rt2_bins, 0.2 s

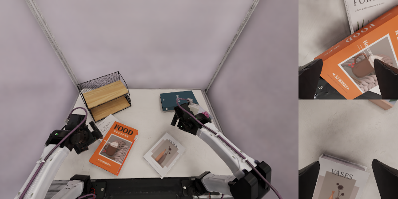R 292 -230 166, 57 -26 -78, -43 -90 -1, 88. L 203 282 147, 41 7 -91, 60 -78 21, 88. Camera -68 1 836, 64 -4 -77, -2 -100 3

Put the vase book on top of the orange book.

0 129 128 130 128 126 128 0 128 128 128 128 128 128 115
